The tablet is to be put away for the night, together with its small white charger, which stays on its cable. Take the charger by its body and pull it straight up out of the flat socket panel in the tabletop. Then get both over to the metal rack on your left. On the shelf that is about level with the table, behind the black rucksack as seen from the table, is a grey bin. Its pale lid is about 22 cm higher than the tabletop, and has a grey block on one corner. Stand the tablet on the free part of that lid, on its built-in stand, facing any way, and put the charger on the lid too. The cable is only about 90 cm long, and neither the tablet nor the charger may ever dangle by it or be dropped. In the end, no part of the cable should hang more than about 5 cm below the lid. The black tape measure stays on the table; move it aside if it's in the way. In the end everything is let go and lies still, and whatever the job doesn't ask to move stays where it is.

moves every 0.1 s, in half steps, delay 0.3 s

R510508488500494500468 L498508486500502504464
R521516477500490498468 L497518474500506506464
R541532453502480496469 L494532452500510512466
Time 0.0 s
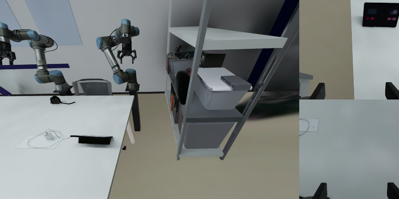C534 R204573487498587451400499502088 L451576484497588452400500505087

R554542440502474496485 L492538442500512514481
R571558418502464496500 L490552422499514520500
R579564408502460494500 L489560410499516522500
R587570401502456494500 L487570396499520524500
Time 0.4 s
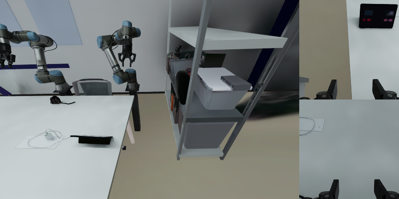C534 R209576482504587451400501493056 L450579479491587452401495509054

R587568401502456494500 L485570393497520524500
R587568401500456494500 L485570391497520526500
R587566401500458492500 L485566393497520526500
R585566401498458492500 L487566392499522526500
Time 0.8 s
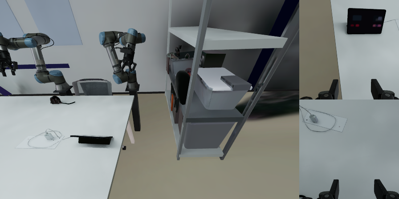C534 R223588466519588455405504468056 L448590462474585453404481519051

R585564401498458492500 L487566394499522526500
R585566401496458492500 L487568392499520526500
R587566401494458492500 L487568394497520526500
R587566401494458490500 L487568392497520524500
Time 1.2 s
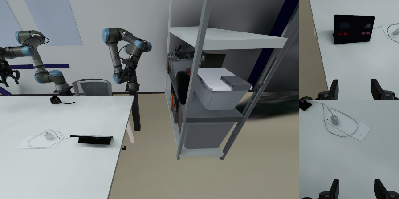C534 R239600448534586463418508444056 L445603442455578457412466532051

R589566401492458490500 L487566392497520526500
R589566401492458488500 L485568391499520526500
R587566401490458488500 L487568394499520526500
R587566401490460486500 L487568394499522524500
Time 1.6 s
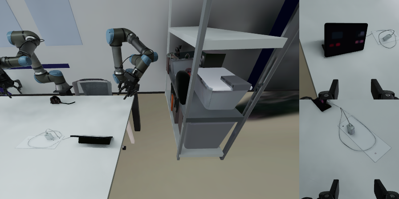C534 R255613430548583471436510424056 L443615423437569463423453543051

R587566401488460486500 L487568396497522526500
R587572407488462486500 L487568396497520526500
R587574413488462488500 L487570400495520526500
R582584431490464488500 L487570404493520526500
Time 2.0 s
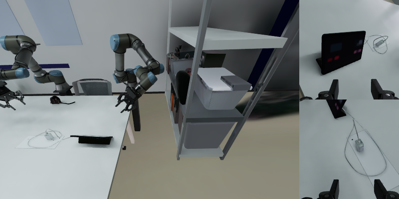C534 R271625412561577481459510409056 L441628403423557472438442553051

R582588441490466488500 L487570410491522526500
R573596464490474488500 L486564422491520526500
R565596480492480490500 L488560432489518524500
R550584496494486492500 L490550446491514520500
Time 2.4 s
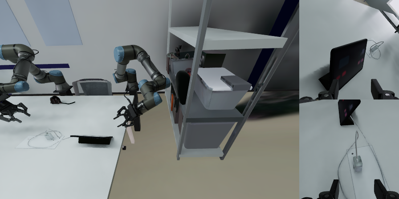C534 R286639397570571491482506402056 L439640385411543481456435562051

R542572497494488494500 L493544454492512516500
R530550499496492496500 L495530468494508512500
R522538499496492498500 L495524476494506510500
R512516498 L496512488
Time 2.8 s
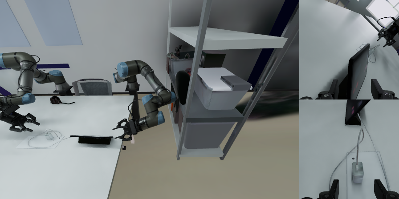C534 R297655393575566497495502400056 L437650373405529489472434570051

R506508500 L498506494
hold
hold
hold
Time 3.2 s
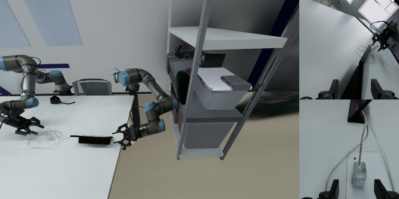C534 R301661393576565499499500400056 L436654369403523492478435573051

R506506496 L488504504500504502500
R510514494 L474508507500506504500
R518524491500502498500 L450512512500510508500
R522532489 L437514516498512510500
R528536489 L431516516498512510500
R532538489 L435516516498510508500
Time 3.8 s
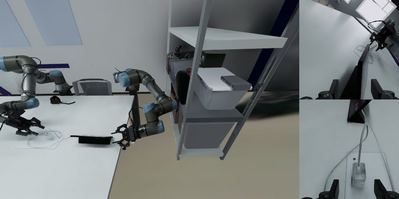C534 R302662393576565499499500400056 L433655370403522494481434573051

R534536493 L439514516500508508500
R534534495 L441512516500508508500
R530526497 L443512516500508506500
R526524497 L446510514500506506500
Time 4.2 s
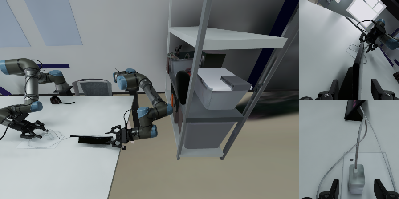C534 R307668391577564499498500400056 L421657373401516501490434575051

R518516499 L458510513500504504500
R514514498 L470506509500504504500
R506506498 L486506506
R504504498 L494498502
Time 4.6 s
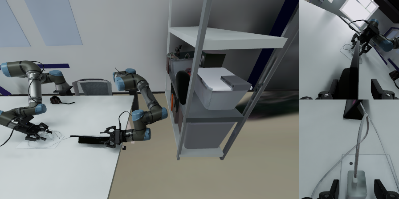C534 R312673391577564499498500400056 L411659376401512505496434575051

hold
hold
hold
hold
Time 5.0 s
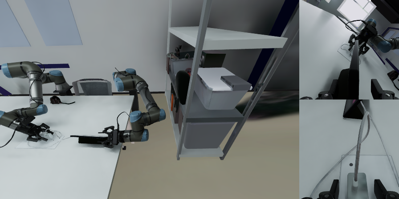C534 R314674390577564499498500400056 L408660377401511507498434575051

R500500500500502502460 L500500500500500500460
R500500500500502500460 L500500500500500500460
R500500502500500500460 L500500500500500500460
R500496500500500500463 L500500500500500500465
R496498502500500500474 L500500500500500500480
R500500500
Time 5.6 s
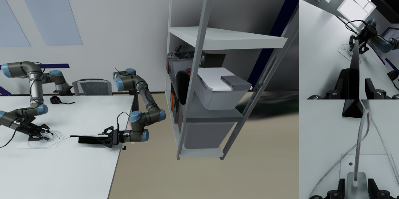C534 R314675391577564498497500400032 L408660377401511507498434575027

hold
R500500498500500500514
L500500500500500500514
hold
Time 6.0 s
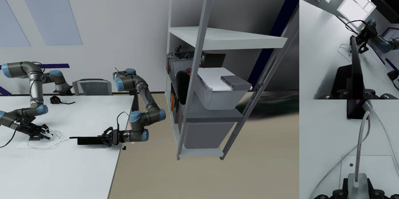C534 R314675391577564498498500400026 L408660377401511507498434575011

R500500500500500500493
R500500500500500500486 L500500500500500500492
R500500500500500500487 L500500500500500500486
L500500500500500500487
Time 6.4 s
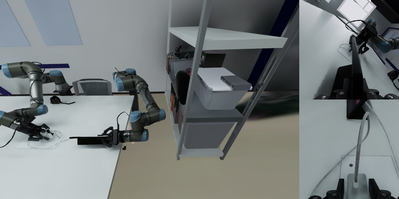C534 R314674390577564498498500400040 L408660377401511507498434575022

R498500500
hold
R500492498500500500474 L500488502500500500489
R500484496500500500474 L500476504500500500489
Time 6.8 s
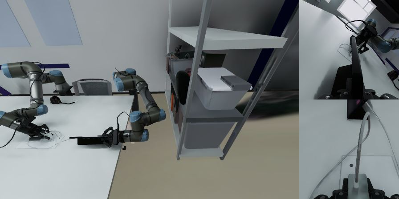C534 R314674391577564498498500400027 L408660377401511507498434575011

R500470496500500500474 L502458512500502500489
R500456496 L503446520500504500490
R500434496 L506458552500516500490
R500426498 L509474580500526500490
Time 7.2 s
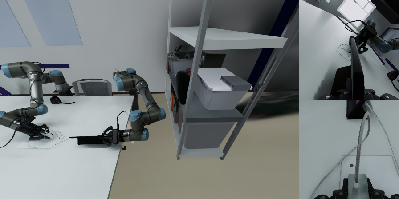C534 R314674391577564499498501400026 L408658377401511507498434575011

R492412498 L513490602498534500490
R484404497 L513492604498534500490
R452426492 L513496604500534500490
R430452490 L513498604500534500490
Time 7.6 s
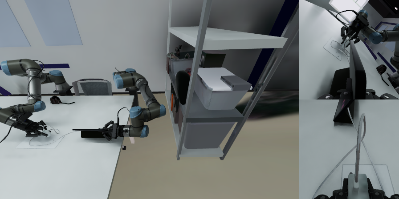C534 R314664390577564499498500400026 L409652388402510518507434575011

R410480489 L511498596500532500490
R410488491 L509496586498530500490
R418492491 L506502566500524500490
R428492492 L506510554500518500490
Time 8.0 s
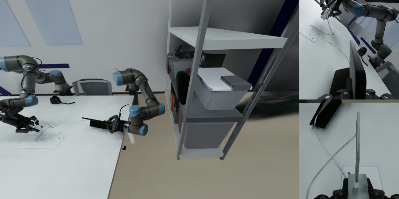C534 R306652389577564499498500400026 L412652407408510539523434572011

R448492494 L503518530500510500490
R460494497 L501520516
R480496499 L500520502
R490494500 L500522502
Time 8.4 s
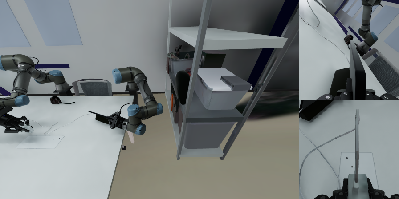C534 R291651387577564499498500400026 L413654419415510551533434568011

R498496500 L500520502
R500496500 L500520502
L500514500
R500496500 L500508500
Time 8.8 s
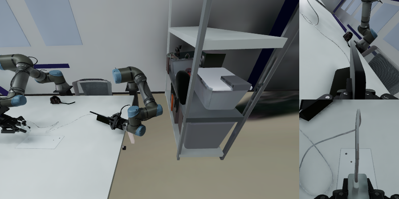C534 R288651387577564499498500400026 L413658420415511552534434568011

hold
hold
hold
hold
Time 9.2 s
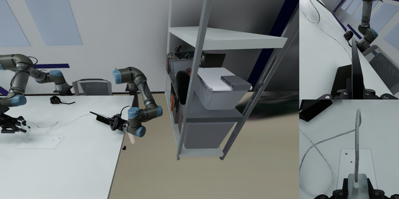C534 R288651387577564499498500400026 L413660420415510552534434567011

hold
L500500500500500500540
L500500500500500500540
L502500498500500500540
L504498498500500500530
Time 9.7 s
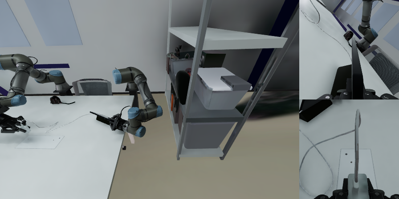C534 R288651387577564498498500400026 L413660420415510552534434567011

L502488488500500500518
L501476478500498498506
L495454456498494494500
L492440444500492492500
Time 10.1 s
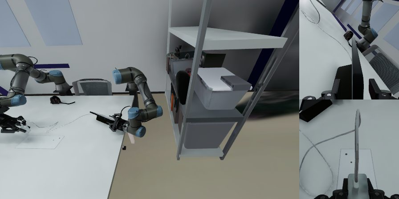C534 R288651387577564498498500400026 L414660420415510552534434567048

L486430438499482484500
L480430441499474476500
L475446463497464468500
L477460481495462464500
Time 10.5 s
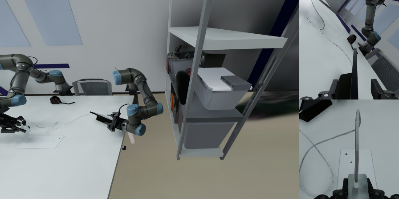C534 R288651387577564498498500400026 L413651412414514549528433569051

L476480503497458462500
L476482505497458460500
L476488509497456462500
L474488509495458460500
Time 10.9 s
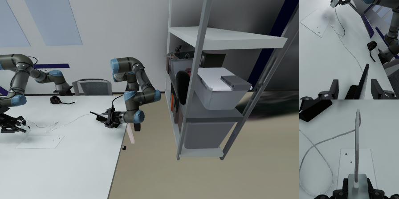C534 R288651387577564498498500400026 L409643406410532530499432573051

L470490513495454458500
L470490513495452456500
L465492517496448452500
L463494517496446450500
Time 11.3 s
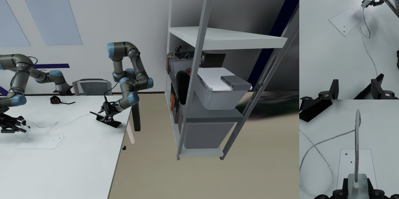C534 R288651387577564498498500400026 L404642407417555504463439570051

L459494521496440444500
L457496521494438444500
L455496523494436442500
L453498525494436442500
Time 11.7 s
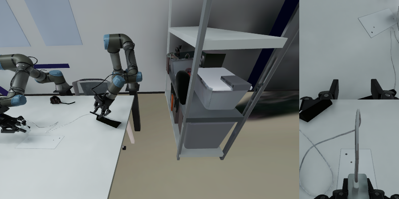C534 R288651387577564498498500400026 L398641410441578479426458552051

L453498527494436440500
L451498526494436440500
L451500526494436442500
L449504528494436442500
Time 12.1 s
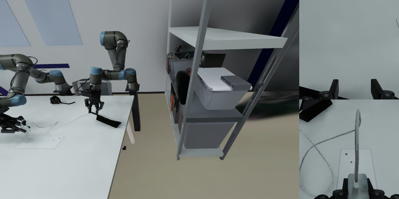C534 R288651387577564498498500400026 L390641415486591461402493517051

L449506530494438442500
L447506528494440442500
L451506526494444448500
L453506525493448454500
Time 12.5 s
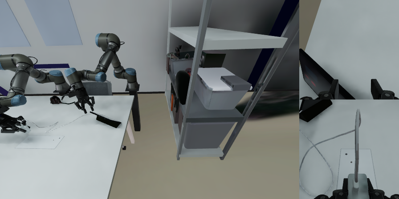C534 R288651387577564498498500400026 L381642420537585462408530477051

L459506523495454460500
L459504521495460462500
L467504517497466468500
L472504515497472472500
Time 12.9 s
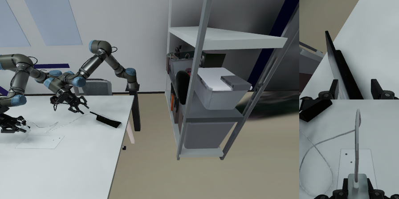C534 R288651387577563498498500400026 L373643425573566480436555447051

L482504511499480482500
L484504509498486486500
L492502506498492494500
L496500502
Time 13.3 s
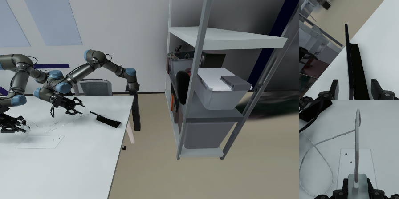C534 R288651387577563498498500400026 L367644428587549496460565435051

hold
hold
hold
L512504502
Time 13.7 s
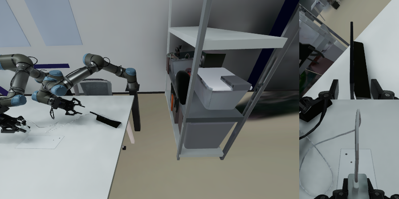C534 R288651387577563498498500400026 L366644429589545500466566433051

L524512503500502500500
L546524503500504500500
L558528504500506500500
L564530504
L560528502
L556528498
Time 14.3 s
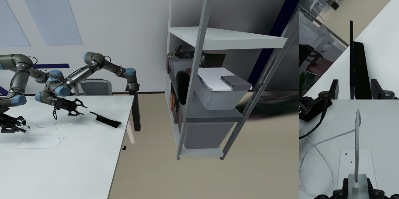C534 R288651387577563498498500400026 L371648430589545498465566433051

L556528498
L554526498
L552524498
L540518497
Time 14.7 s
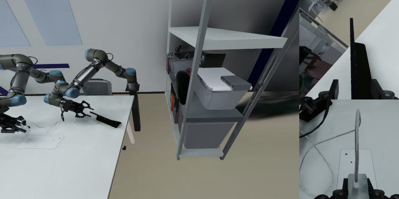C534 R288651387577563498498500400026 L382653430589545497465566434051

L530512499
L514506500
L506502500
hold
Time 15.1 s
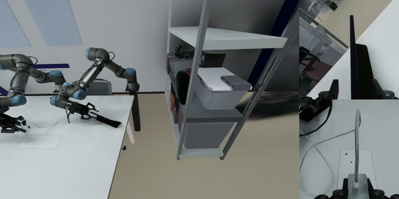C534 R288651387577563498498500400026 L390657430589545497465566434051

hold
hold
L500500498500500500460
L500500498500500500460
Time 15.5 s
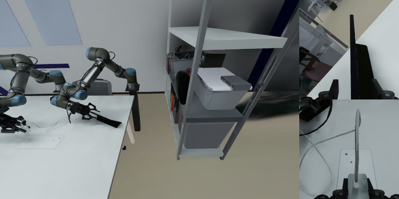C534 R288651387577563498498500400026 L391658430589545497465566434051

L500500500500500500460
L500500500500500500465
L500500500500500500480
L500502500500500500489
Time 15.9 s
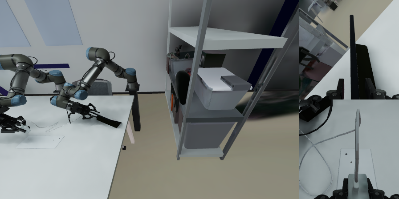C534 R288651387577563498498500400026 L391658430589545497465566434027

L500502500500500500489
L500502500500500500489
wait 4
L500494500
L500488500
L500476500
L500466498
L500458498
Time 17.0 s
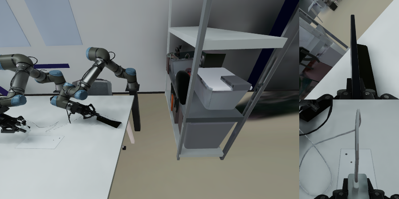C534 R288651387577563498498500400026 L391657430589545497465566434011

L500456498
L500452498
L500454498
L500460498
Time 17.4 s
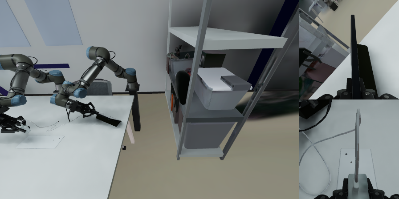C534 R288651387577563498498500400026 L392653430589545497465566434011

L500464498
L500472498
L500476498
L500486498
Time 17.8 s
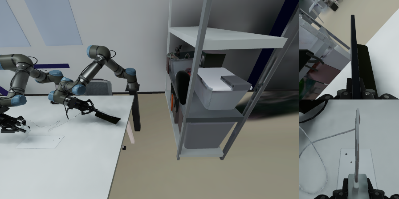C534 R288651387577563498498500400026 L392646430589545497465566434011

L500490498
L500492498
L500492498
L500494498
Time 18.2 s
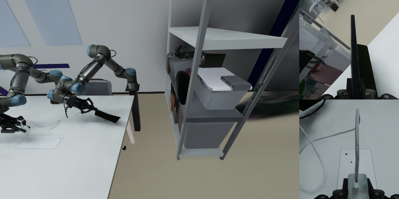C534 R288651387577563498498500400026 L392644430589545497465566434011

hold
hold
hold
R506488504502502500490 L508484502
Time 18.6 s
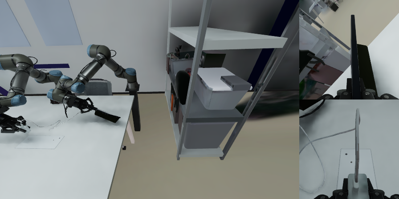C534 R288651387577564498498500400026 L392643430589545497465566434011

R514478506506504500490 L514468504500496500490
R528454515510508498490 L532438509500492500490
R539440519512508496490 L544420511500490500490
R553416528514512492490 L569398518500490500490
R563408534518514493490 L585394523500492500490
R575402540522516491490 L607402527
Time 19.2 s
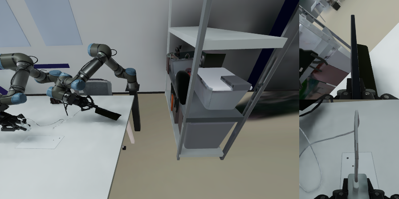C534 R291646389577563498495504400026 L395635430589545500467566433011

R581404543526516491490 L615416530500502498490
R591416547528518489490 L627430532500506500490
R596422551530520489490 L631438532500508500490
R604440555532522489490 L635444532502510500490
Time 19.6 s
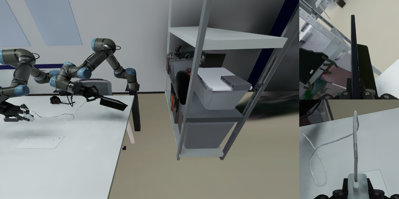C534 R302629394580560499486516402026 L411617434589545503469566431011

R606448557536522489490 L633446532500510498490
R612468560538522487490 L635448536500510500490
R614476562538522487490 L633448538500508500490
R618486564538520487490 L633452546502510500490
